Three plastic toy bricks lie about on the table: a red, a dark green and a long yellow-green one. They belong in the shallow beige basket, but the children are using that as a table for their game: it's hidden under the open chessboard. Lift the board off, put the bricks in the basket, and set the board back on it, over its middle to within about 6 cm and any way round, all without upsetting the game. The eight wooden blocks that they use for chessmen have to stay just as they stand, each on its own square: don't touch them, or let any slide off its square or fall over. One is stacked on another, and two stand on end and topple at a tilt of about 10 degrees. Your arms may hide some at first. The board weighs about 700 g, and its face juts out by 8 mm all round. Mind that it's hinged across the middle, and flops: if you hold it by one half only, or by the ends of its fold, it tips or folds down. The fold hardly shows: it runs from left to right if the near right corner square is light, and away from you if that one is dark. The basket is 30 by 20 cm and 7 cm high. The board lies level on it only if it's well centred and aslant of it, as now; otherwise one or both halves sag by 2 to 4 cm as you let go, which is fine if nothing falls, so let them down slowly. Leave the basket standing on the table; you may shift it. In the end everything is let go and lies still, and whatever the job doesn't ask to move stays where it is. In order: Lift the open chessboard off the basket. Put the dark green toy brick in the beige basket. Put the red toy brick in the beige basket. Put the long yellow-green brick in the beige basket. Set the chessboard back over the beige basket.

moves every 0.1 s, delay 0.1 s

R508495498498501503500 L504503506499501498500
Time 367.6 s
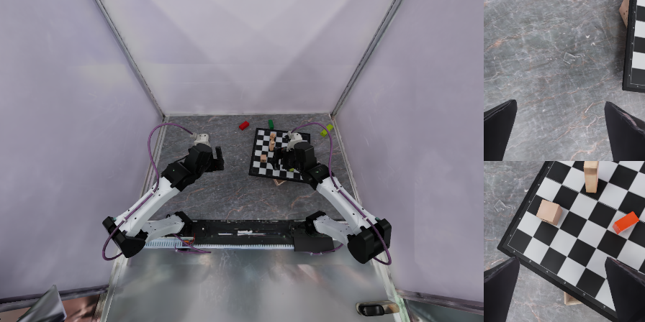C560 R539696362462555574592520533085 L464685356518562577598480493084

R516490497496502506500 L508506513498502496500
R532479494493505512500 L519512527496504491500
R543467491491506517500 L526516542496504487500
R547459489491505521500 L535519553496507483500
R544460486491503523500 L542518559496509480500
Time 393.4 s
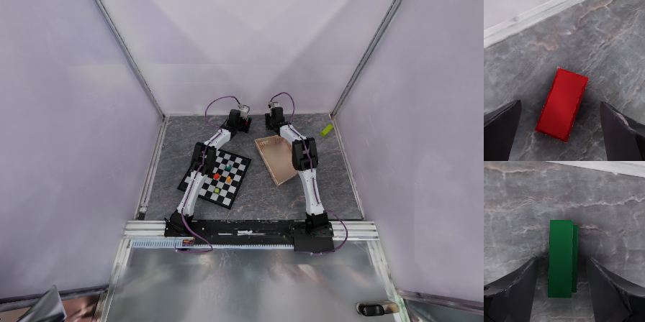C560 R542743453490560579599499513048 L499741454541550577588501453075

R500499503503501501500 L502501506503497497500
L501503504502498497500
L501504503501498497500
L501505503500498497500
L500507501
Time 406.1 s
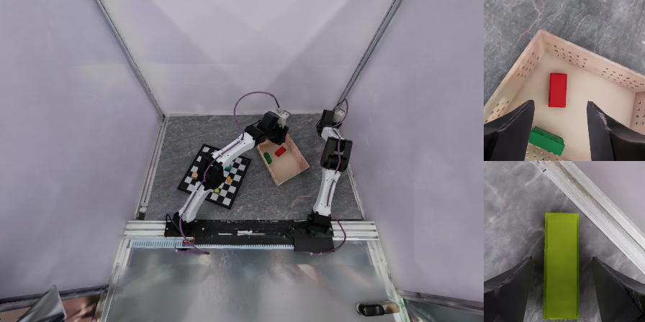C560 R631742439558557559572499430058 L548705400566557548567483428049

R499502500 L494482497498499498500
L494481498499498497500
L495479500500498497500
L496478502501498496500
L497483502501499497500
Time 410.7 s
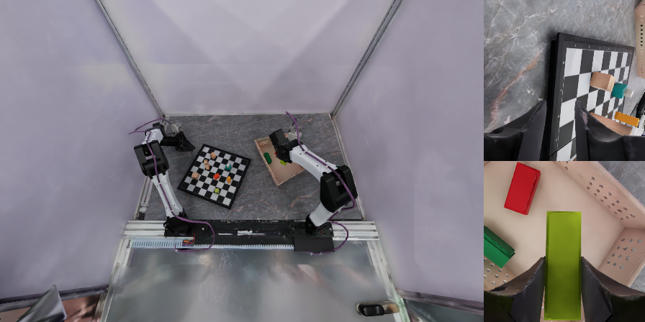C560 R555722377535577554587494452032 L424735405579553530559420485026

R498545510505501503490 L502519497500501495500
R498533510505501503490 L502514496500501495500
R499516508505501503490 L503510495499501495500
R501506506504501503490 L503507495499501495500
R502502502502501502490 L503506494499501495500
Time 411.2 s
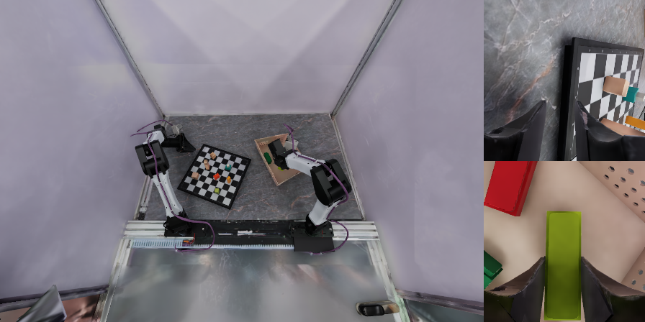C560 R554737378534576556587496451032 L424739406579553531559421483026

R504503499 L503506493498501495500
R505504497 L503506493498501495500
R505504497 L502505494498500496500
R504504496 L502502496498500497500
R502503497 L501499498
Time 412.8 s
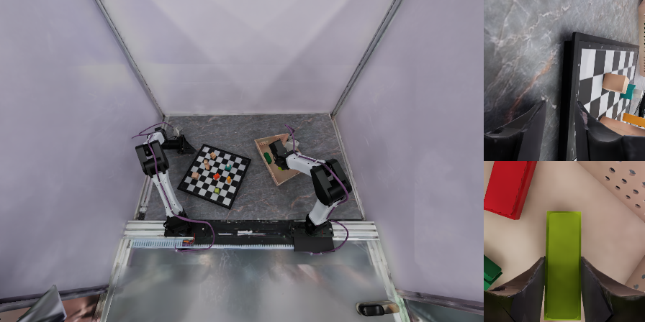C560 R555738379534576556587498451032 L425740405582549530555418484026

hold
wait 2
R500498500500500500519
R501497500500500500519
R500490499500500500518
R500483499
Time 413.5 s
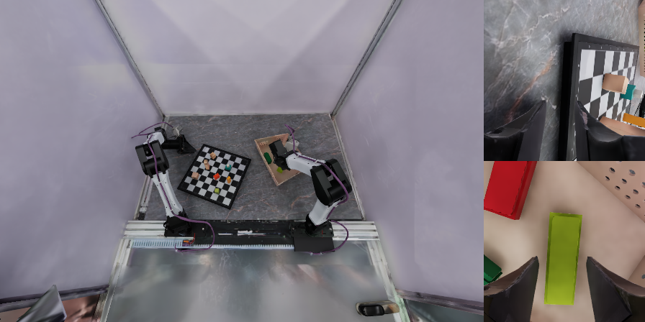C560 R555738379534576556587498450048 L425740405582549530555418483026

R499471498
R498462499500499501500
R495443500502498507500
R493429497502496512500
R491421492501494516493
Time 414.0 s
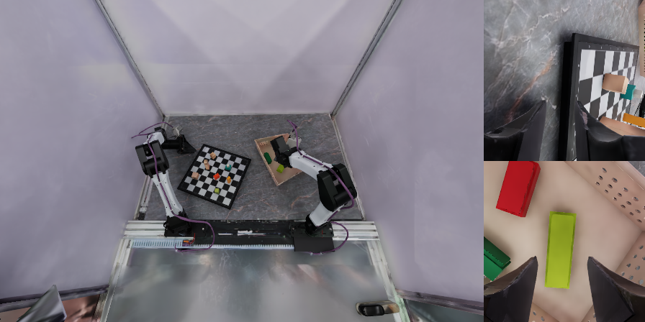C560 R555727378531576557587501451049 L425740405582549530555418483026

R489419487500493519493
R478438473498491518491
R469457460496490517495
R454483444495490519492
R441497435496490521494
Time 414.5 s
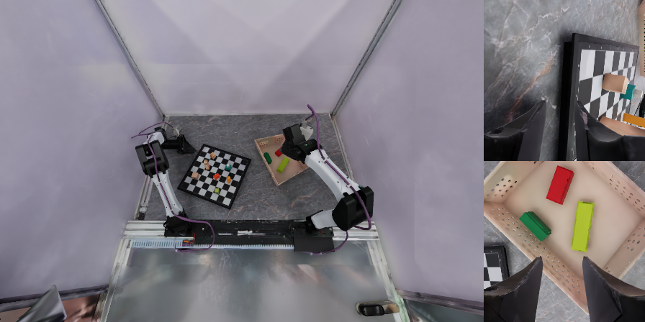C560 R551700375513576564587523456039 L425740405582549530555418483026

R434512432497490524491
R435523432497492524494
R434529442498494525493
R430530451500496527500
R429532461501497528500
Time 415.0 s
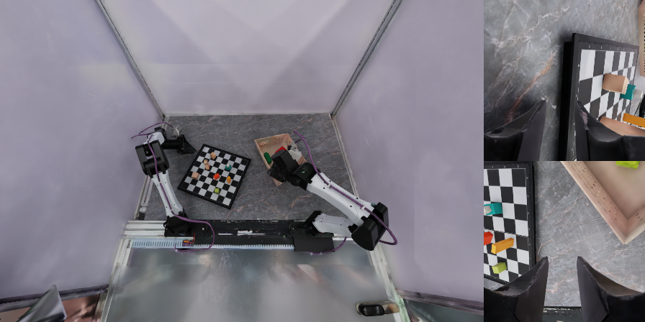C560 R528706345481577561584545470027 L425740405582549530555418483026

R430533468502498529500
R435530479504500528500
R438526486505500527500
R442523492505501525500
R445520494505500524500
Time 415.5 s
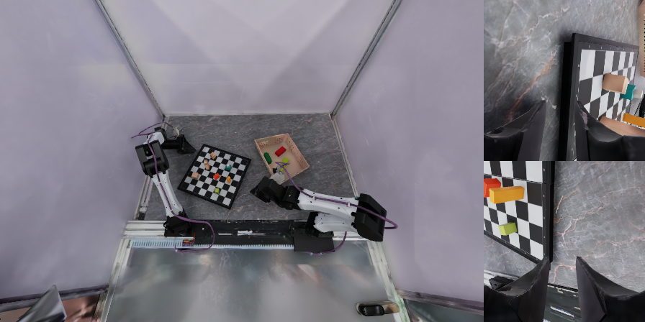C560 R509723331460572557574562474026 L425740405582549530555418483026

R449518495506500522500
R453518495506500521500
R462514498505500518500
R471511501505501515500
R479505504504502512500
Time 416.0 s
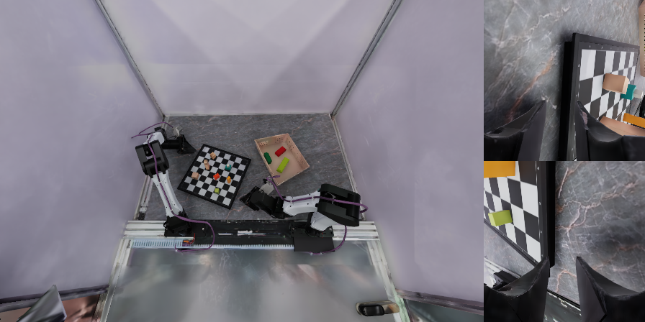C560 R494739326446562557563575477026 L425740405582549530555418483026

R484505503504501510500
R489503502503501507500
R492501501503500505500
R493498500502500503500
R494498500502500502500
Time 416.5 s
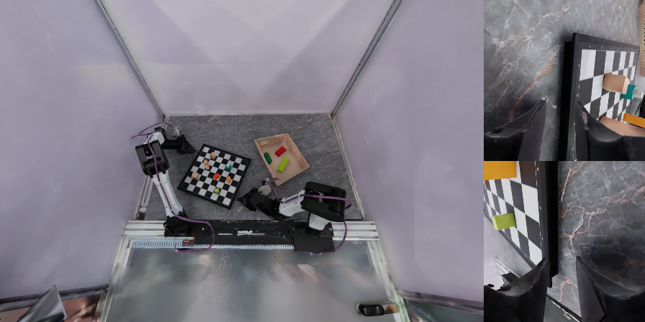C560 R491741327442557559556580478026 L425740405582549530555418483026

R496501499
R497501499
R497502499
R498501500
hold
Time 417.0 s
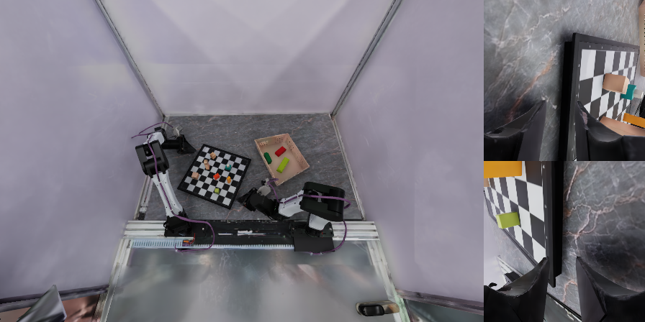C560 R490741327441555559555581479026 L425740405582549530555418483026

hold
R498499501
R498499500
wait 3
R499499501
hold
R493498501 L504500500500501500500
R487497501500500501500 L507500501501502500500
R486498502 L510500501
R489500501 L514500501500504500500
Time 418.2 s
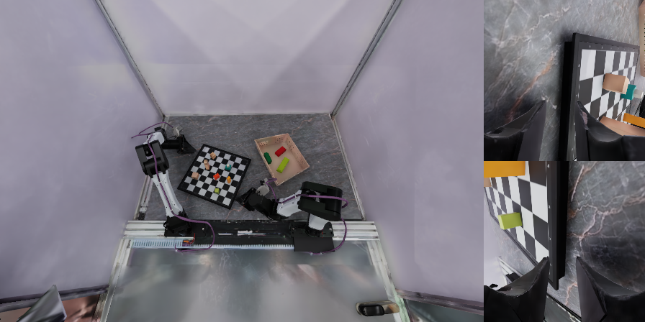C560 R488740327441554560554581480026 L425740405582549530555418483026

R494502502 L515500500500504500500
R495501503 L517500500500504500500
R494501503 L516499500501504500500
R494502503 L513499500500503500500
R495503503 L511499499
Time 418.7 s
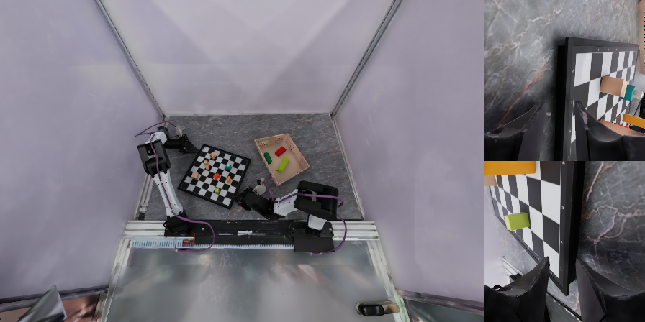C560 R484740328440553560554582480026 L428740405583549528554418482026

R496504502 L511499499500503500500
R497503502 L510499499
R497502502 L510499499
R498502502 L509499499
R498501502 L508499500
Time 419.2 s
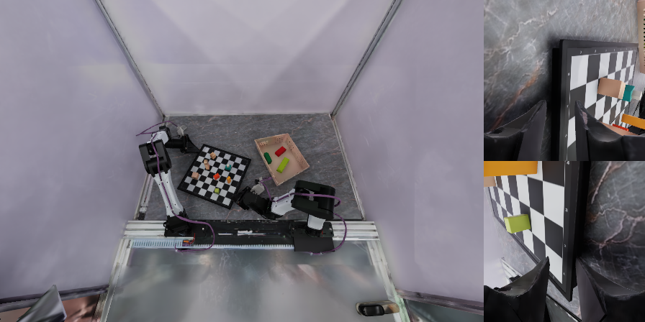C560 R482740329441554560554582480026 L430740405583549526554418481026

R498501502 L507499499
R499500502 L507499499
L506499499
L506499499
L506499499
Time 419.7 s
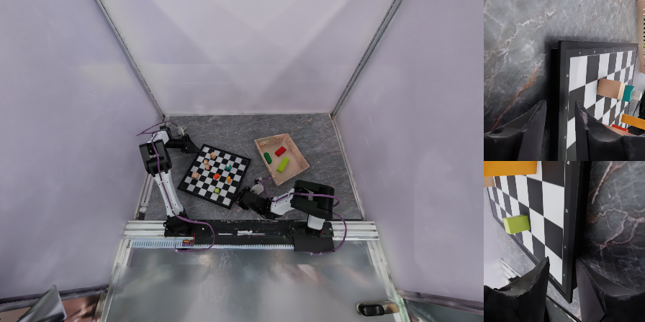C560 R482741329441554560555581480026 L431740405583549526554418481026

L504499499
L502499499
hold
L499498499
L499498500
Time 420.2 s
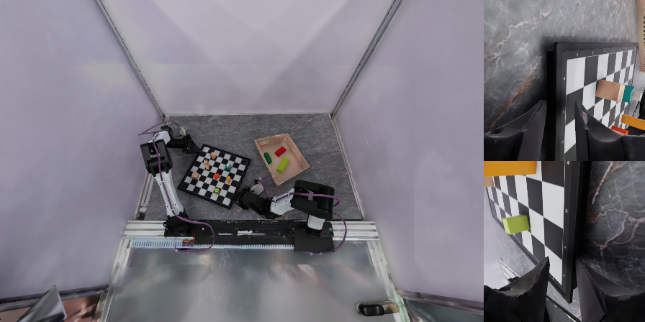C560 R482741329441555560555581480026 L432741405584549525554418481026

L499497500
L499497501
L499497501
L499497501
L500497501
L500497501
R499501500500499501494 L500496501501501500494
R499501500500499501494 L499496501501501500494
R499502500500499501485 L498497501501500500485
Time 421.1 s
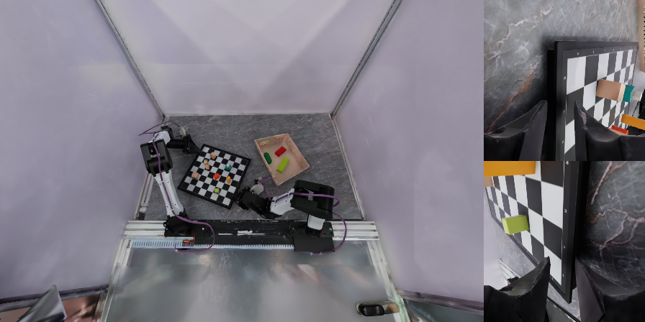C560 R482741329442555559555581480023 L432741405584549525554418481023

R499501500500500502489 L498498503501501500489
R499501500500500502483 L498498502501501499483
R499499500501500503488 L499498501500501498488
R499499500501500502488 L500498501500501498489
R500499500501500502488 L500499501500500498489
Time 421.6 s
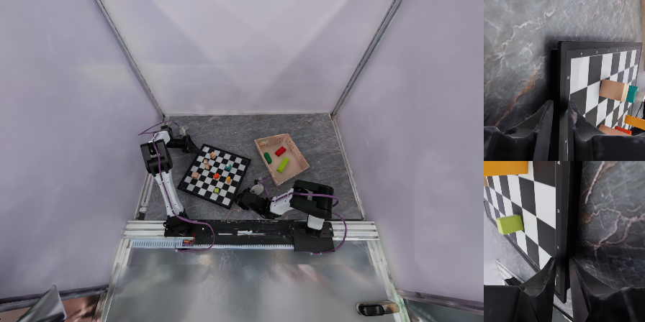C560 R482742329442556559556580479013 L432741405583550525555419480012

hold
hold
R500497500 L500496501
R500494500 L500494501
R500489500 L500489501
R500484500 L500485501
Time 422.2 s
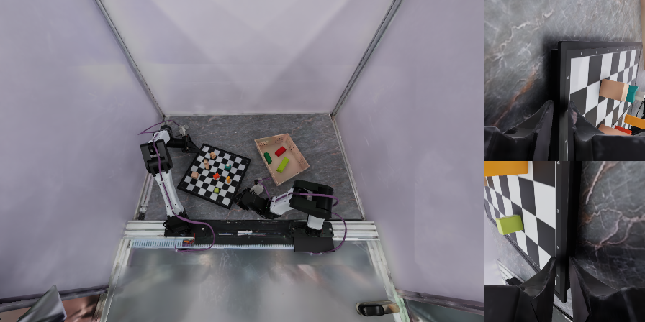C560 R482742329442556559556580479013 L432741405583550525555419479012

R500477500 L500479501
R500471500 L500474501
R499465501 L499467501
R498462501 L499461502
R497456502501499502490 L498453502503499499490
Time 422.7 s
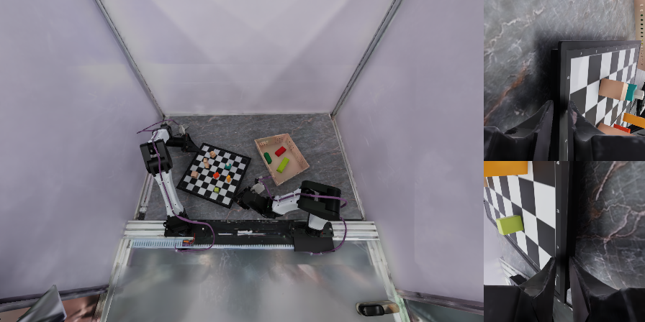C560 R483737328442557559557580479013 L432737404583550523554418482012

R498452503501498503490 L497446502504498499490
R500449505502498503490 L498440503505497500490
R503448506502497504490 L499437504506497500490
R507451509502496503490 L503441505505496500490
R512454510502496503490 L507447506504496499490
